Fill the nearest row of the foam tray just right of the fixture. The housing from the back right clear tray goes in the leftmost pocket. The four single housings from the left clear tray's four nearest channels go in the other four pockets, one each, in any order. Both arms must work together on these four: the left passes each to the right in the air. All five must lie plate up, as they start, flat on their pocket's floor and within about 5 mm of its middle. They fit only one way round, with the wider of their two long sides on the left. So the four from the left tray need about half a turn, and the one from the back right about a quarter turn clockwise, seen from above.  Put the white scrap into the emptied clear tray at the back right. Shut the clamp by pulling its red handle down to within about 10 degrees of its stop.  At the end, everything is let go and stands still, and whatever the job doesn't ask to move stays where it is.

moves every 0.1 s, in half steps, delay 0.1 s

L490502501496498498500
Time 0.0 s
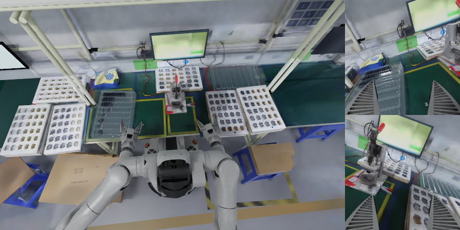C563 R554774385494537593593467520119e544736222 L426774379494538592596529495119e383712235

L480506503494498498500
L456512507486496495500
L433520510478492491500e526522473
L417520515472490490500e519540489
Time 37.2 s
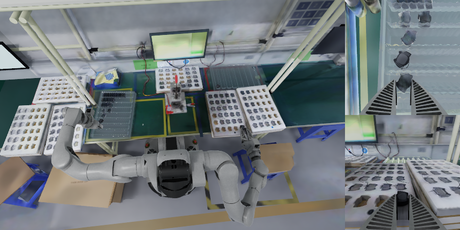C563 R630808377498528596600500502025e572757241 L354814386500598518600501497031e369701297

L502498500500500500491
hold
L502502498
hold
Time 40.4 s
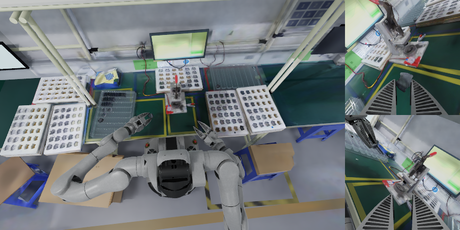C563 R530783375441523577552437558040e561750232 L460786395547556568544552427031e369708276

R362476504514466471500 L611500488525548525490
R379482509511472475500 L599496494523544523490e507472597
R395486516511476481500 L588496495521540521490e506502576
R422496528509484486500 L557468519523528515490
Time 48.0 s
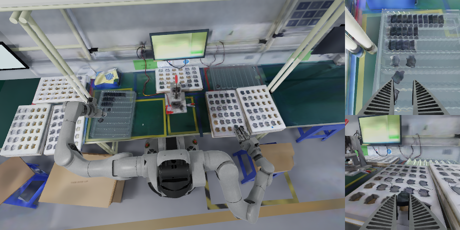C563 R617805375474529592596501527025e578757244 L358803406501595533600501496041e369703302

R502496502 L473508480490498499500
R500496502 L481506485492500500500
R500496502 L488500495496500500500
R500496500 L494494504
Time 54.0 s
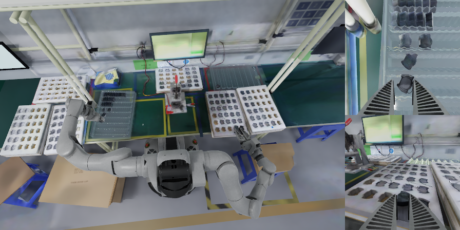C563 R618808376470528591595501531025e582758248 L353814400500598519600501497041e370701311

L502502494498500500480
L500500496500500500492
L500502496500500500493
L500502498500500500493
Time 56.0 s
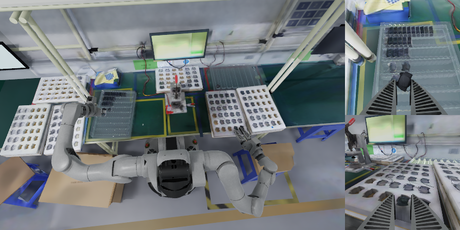C563 R618808376466528590594501535035e585757249 L370791411504587549600501490030e369706288

R500484500 L660488433532518494490e517588347
R486466499 L666512429522524495490e521552383
R474452497 L659516449516526495490
R438446492502496496507 L638504470518530503490
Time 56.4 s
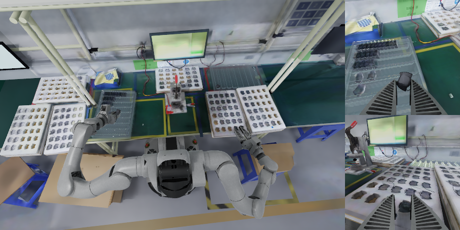C563 R613800376465527590593500536036e583754244 L404787401517574566596503472029e372719266

R410446493505490490507 L629498479522534509490
R382458493509482482500e479468453 L625500481521540515490
R364468496513476477500 L619500483523546519490e495468490
R356472498518472473500 L615502484523548521490e492462506
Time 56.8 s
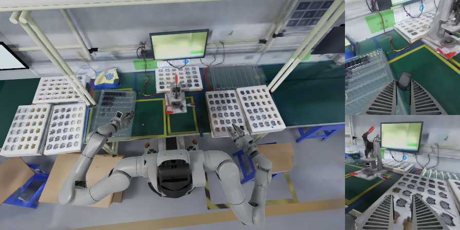C563 R592792376458526587588486546041e580750237 L425786400526565571585519451029e372718262

R356472500518470471500 L617506481521548521490
R356472502520468471500 L617502483523548523490
R356472502520468471500 L617500485523548523490
R356470504520470471500 L617500485523548523490
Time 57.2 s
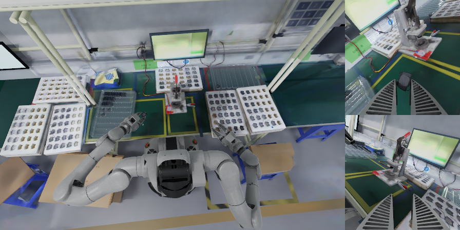C563 R562787376445526579570462561041e576749234 L448786397539559570560542432029e370712268

R353466506520470471500 L615498486523548523490
R351466506520468471500 L613496486523548523490
R353468506520468471500 L609496490525548523490e501470594
R355468506520468473500 L599496494525544521490e507468595
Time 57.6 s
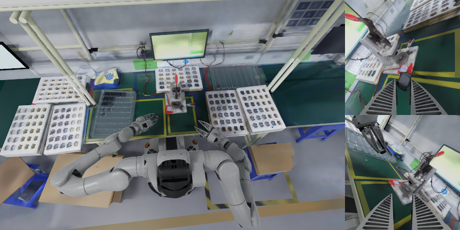C563 R528782376433530568541438567041e576752237 L474788392554556563523562425029e369706285

R355468506520468473500 L584482505525538519490
R369476511517472475500 L558482509519526515490
R383482513515476479500 L541464524519518511490e499532524
R413494523511486487500 L518458533516510507490e498536502
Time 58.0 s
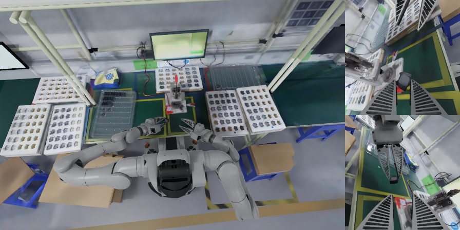C563 R503779378427535559518426565041e577758245 L485788391559556558504569428029e370707294

R434504528506492494500 L507468526508502500490
R452512529 L499490510
R462516528 L498498504e501534480
R475514519 Le501544474
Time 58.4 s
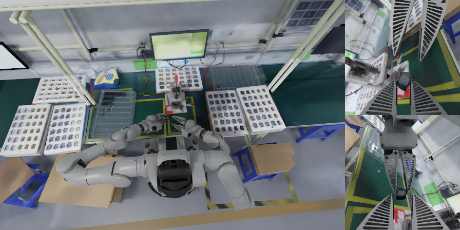C563 R494780383427535558515424564041e577763252 L486785393560555559503571430029e370711294

R485510511
R492508504
R494504498 Le503520488
R496504496 Le503522488
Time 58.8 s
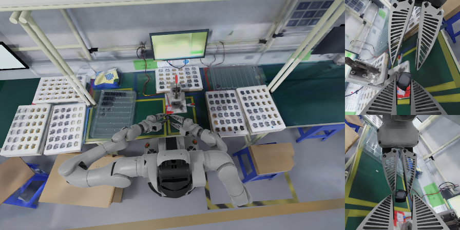C563 R493781385427535559515424564041e576765255 L486785393560555559504571430029e370715291

R496504496
R494504496
R494504496
R498504496
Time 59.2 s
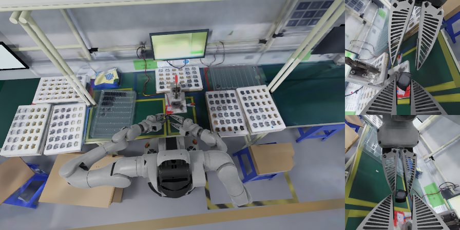C563 R493781385427535558515424564041e576765255 L486785393560555559504571430029e370716291

R500504498
hold
hold
hold
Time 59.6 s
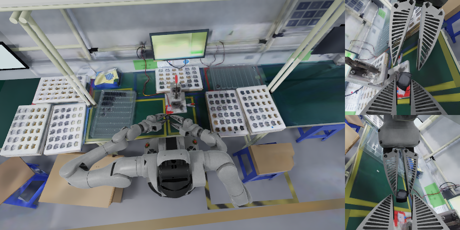C563 R493782385427535558515425564041e576765255 L486785393559555559504571430029e370717290

hold
R496502502
R494504504
R491506512
R487508517
R485508521
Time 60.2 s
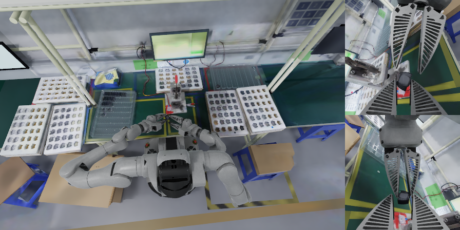C563 R490784386426535557514425564041e576766257 L486785393559555559504571430029e370717290

R485508521
R491504518500500500479
R495500514500500500479
R498500508500500502490
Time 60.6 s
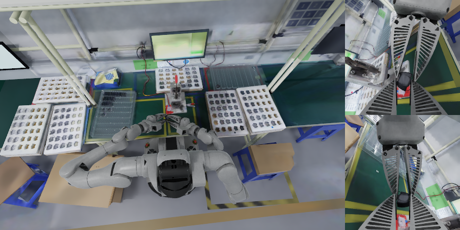C563 R488785388426535557514425564025e575767259 L485786393559555559504571430029e370717290

R498500504500502502495
R500500502500502500495 L504498498
R500498502500502500495 L504498498
R502498502500500500505 L504498498
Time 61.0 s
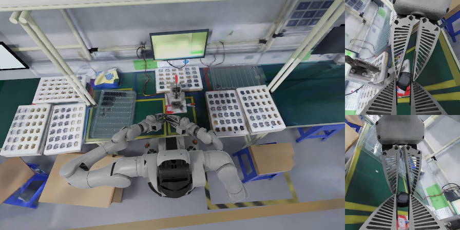C563 R488785389426535558514425564025e574768260 L485786393559555559504571430029e370717290

L504498496
L504498496
L504498498
L504498498
L504498498
L504498498
L504498498
L502498496500502500514
L502498496500502500514
L502500498500500500510
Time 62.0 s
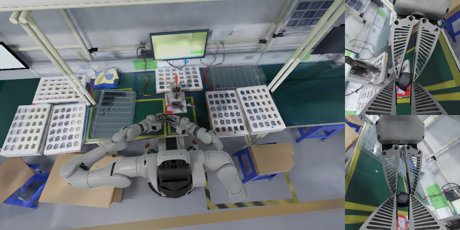C563 R488785389426535557514425564025e574768260 L485785393559555559504571430039e370717290

hold
hold
R500496502
hold
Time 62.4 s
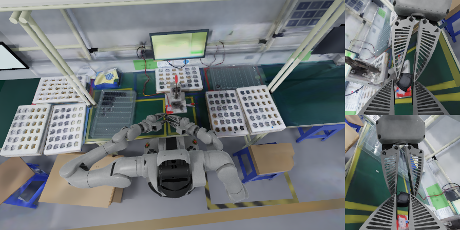C563 R488785389426535557514425564025e575768260 L485785393559555559504571430040e370717289

hold
L496496496
L492492492
R504496498 L479494481496496498500e503522444
R510496495 L465494476492492494500e507534418
R529494484498504504500 L441504479485480487500
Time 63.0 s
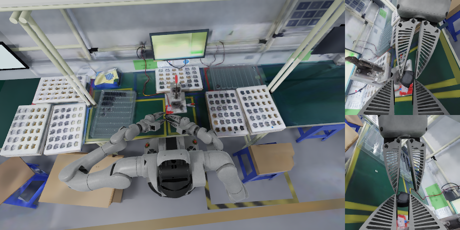C563 R489784389426535558515424564025e575767258 L481781392559554560506571430041e370719281

R546492475496506506500 L421510485481470483500
R574500468491514514500 L408516495475460479500
R598506469489520519500 L398522504471452474500
R620522469483526525500 L393518512471450474500
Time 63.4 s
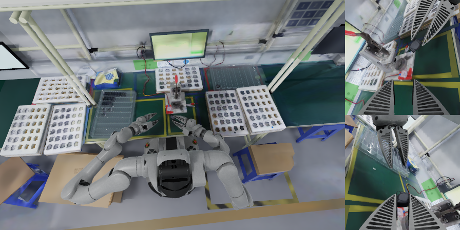C563 R507782385430530565530430565025e575760247 L461782392549556567539555426041e375726263

R632528473480532531500 L393516514473450474500
R636532474478536531500 L393512514473452474500
R638530476478536531500 L393510516473452474500
R640530476480534531500 L393510520475450477500
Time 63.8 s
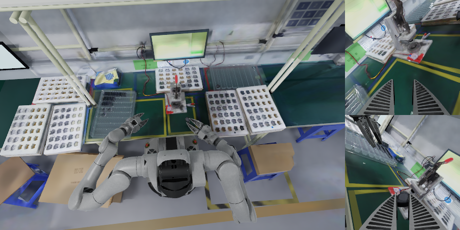C563 R535786381441524577560449562025e572752236 L440785395536562570571531436041e380734257

R641530478482534531500 L391508520475450477500e517542515
R639528478480536531500 L389506522475452477500e512542533
R637528478480534531500 L388508524475452479500
R640532476480534531500 L393502544479454483500
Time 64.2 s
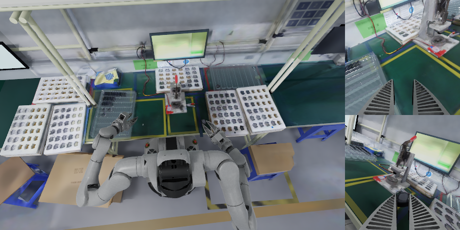C563 R565789379456522587583473548025e570748231 L418788398523570567592508460041e380739264

R640532476480534531500 L398496562481458485500
R631532477480532529500 L393494592482464495500
R625534479483530525500 L385496616480466501500e442408641
R605540484487520519500 L374488633482466505500e455400658
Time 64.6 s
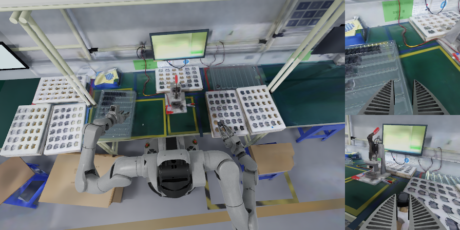C563 R592795375472525592595496530025e572747231 L403793414513579560598498481041e375733285

R587544489489514513500 L370470641487468509500
R564540500496506506500 L384470606488476507500
R546536503 L392470576490484503500e495418590
R530522506 L396490530486490503500e493414554
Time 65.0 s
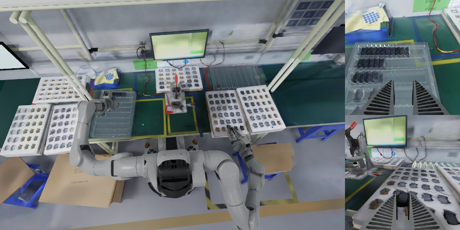C563 R604803374475528593596501526025e574749234 L386795429504586551600499494041e372720306

R518510505 L386496502486492505500
R506504502 L401504482486496503500
R502500502 L417516471482498501500
L434518464482498501500
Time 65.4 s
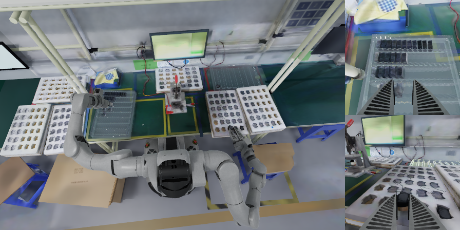C563 R606804375475527593597501526025e575752237 L367800426501592539600500495041e371708314

L448510467484496501500e503462524
L460516466484498501500e503468522
L461502478488498501500
L475500487494498502500
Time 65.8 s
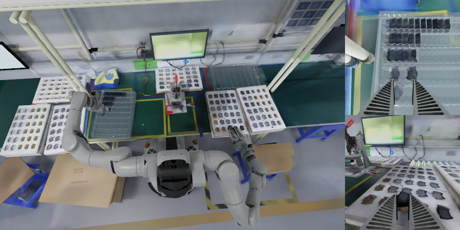C563 R606804375474527593596501526025e575752237 L360805418501596527600500496041e372703318

L484496493496498502500
L490500491
L492494500
L494498498
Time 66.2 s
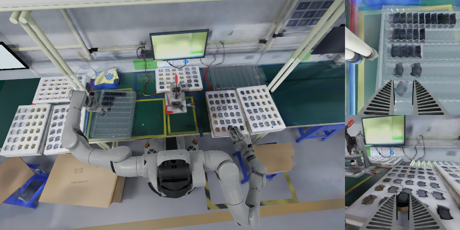C563 R606804375474527593596501527025e575752237 L358805417501597526600501496041e373701320

L494500496
L494500496
L494500496
L496500498
hold
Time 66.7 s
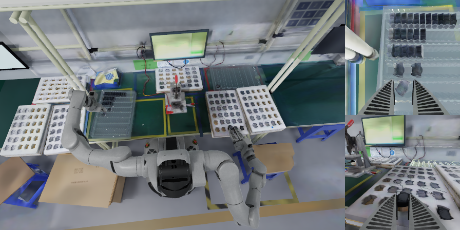C563 R606804375474527593596500527025e575752237 L358805417500597526600501496041e373701320

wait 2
L498504496
R500502500500502500500 L498506494498500500500
R498506498500506500500 L499514490494500500500
R498510498498508500500 L499518488494500500500
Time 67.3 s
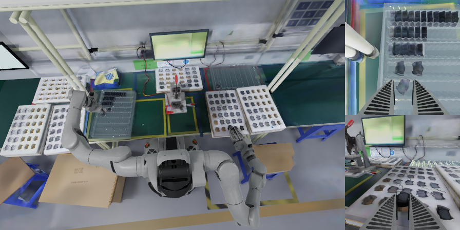C563 R606804375476527593597500525025e575752237 L357807415500597523600501496041e373701321

R494514496498506500500 L500514496496500500500
R494518494498506500500 L500522494494500500500
R496516496 L502522498
R496512496 L504518502
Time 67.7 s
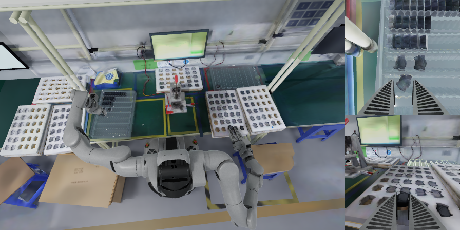C563 R606805375479527594598501521025e572752236 L357811414500598520600501497041e374701323

R496512498 L502516500e502490506
R498512498 L502512496e500486504
R498510498 L496492506
R496510498 L498496500
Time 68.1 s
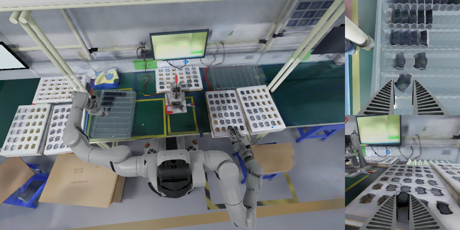C563 R606806375480527594598500521025e572752236 L357814413500598519600501497041e374701324

R496510500 L504498500500500500480
R496510500 L504500500500500500480
R496510498 L506500500500500498492
R496508498 L506500500500500498492
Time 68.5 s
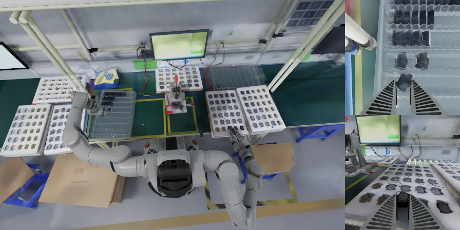C563 R606807375480527594598500521025e572753236 L357814413499598519600501497030e374700324

R496508500 L504500500500500498492e500488504
R494508500 Le500488504
R494506498 L502496504
R498504498
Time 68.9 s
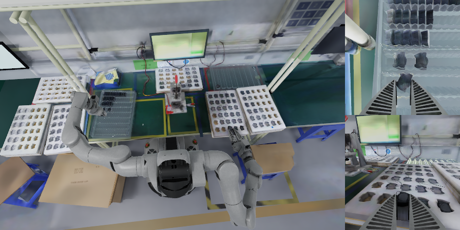C563 R606808375480527594598500521025e571753236 L357813413500598519600501497030e374699324

hold
hold
hold
hold
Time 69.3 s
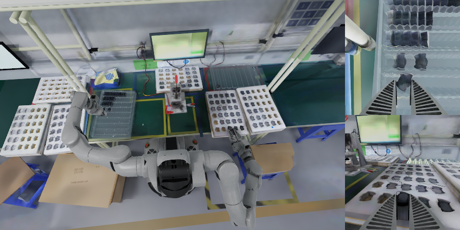C563 R606808375480527594598500521025e571753236 L357814413500598519600500497030e374699324

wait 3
L500496500
L500492500
R500500500500498500500 L500478500504500500490
R500500500500496500500 L500466500508500500490
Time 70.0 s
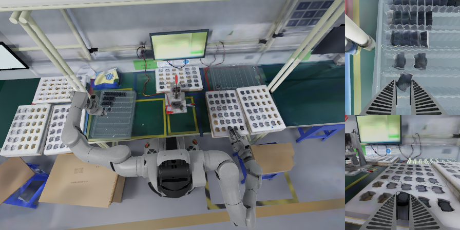C563 R606808374480528594598501521025e572753237 L358811413501598521600500497030e373698321

R500496502500494500514 L502452502514500501490
R502496502500494500511 L510444507522500501490
R504496502500496500506 L527438512532502500490
R504496502 L543438510538502500490
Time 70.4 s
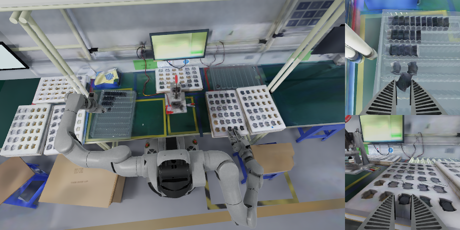C563 R605809374476528593597500524035e573753237 L362796419502592539600499497030e370696311

R504496502 L576472474532508500490
R504496502 L621484453534514498490e493612347
R502494502 L663486423536520496490e494640319
R500492500 L679488386538524494490e502646290
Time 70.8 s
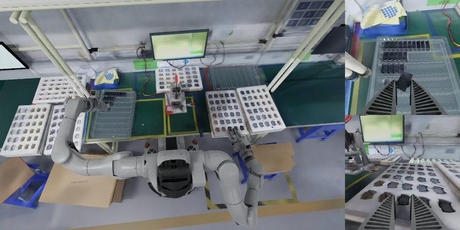C563 R605808375476528593597500525035e574752237 L381790423509584553599498486030e369704295

R492478500 L670488355538524496490e511634270
R486466497 L660490335536524500490e522610261
R460452494500496498507 L647490340536530508490e529572277
R436444492502494496507 L644496358533536514490e531536313
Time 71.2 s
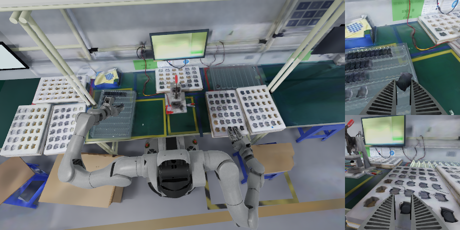C563 R601800376475527593596500527037e573750234 L404786412518574565596501472030e370716279

R408450495507486486500 L648506394529546520490e523500375
R384462493509480478500 L642518434521550521490e507476446
R370466499516472473500 L622510469521548521490
R366472500518466469500 L615504481523548523490
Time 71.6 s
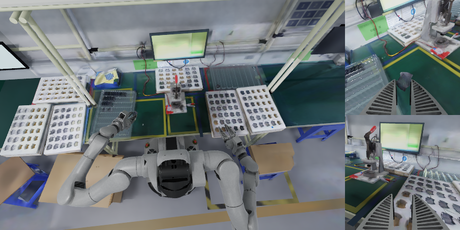C563 R575791375463524590589481542040e569745229 L434786399532563571577527442030e372716263

R364474504520466467500 L615502482523548523490
R363470506520466467500 L617500483523548523490
R363468508522464467500 L617498485523548523490
R361468508522464467500 L615498484525548525490
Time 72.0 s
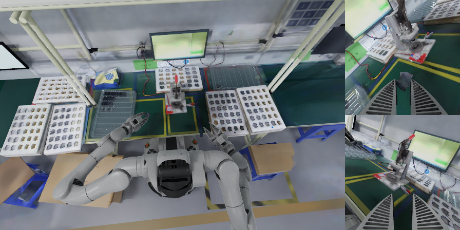C563 R550787375449524582571458556040e568746230 L454786396543558569553546429030e370711271

R361468508520464467500 L613498488527548526490
R363466508520464467500 L613498486525550523490
R365470508520464467500 L601494492523544523490e506462599
R365472506520464469500 L588494495521538521490e505492582
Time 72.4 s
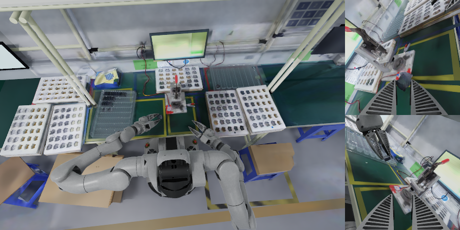C563 R522782376434527571542435564040e571751235 L477789391556556561520562424030e369705287

R381480513518470473500 L557474513521528515490
R399486518515476479500 L538460528521520511490
R426496528509486486500 L520458531516510505490e498534500
R444504535504494492500 L505470522510502503490e497542482
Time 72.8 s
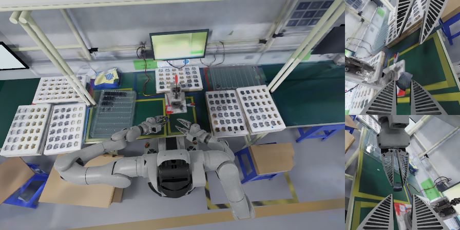C563 R500780379427531561521425563040e573758243 L486786392560555558504570429030e370707295

R460508534 L500492506
R470512530
R481512521 Le501536480
R487508515 Le503548474
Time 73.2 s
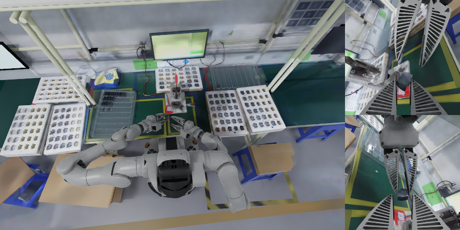C563 R493782384427532561519424562040e572763250 L485785393560555559504571430030e370712293

R494506508
R500504502
hold
hold
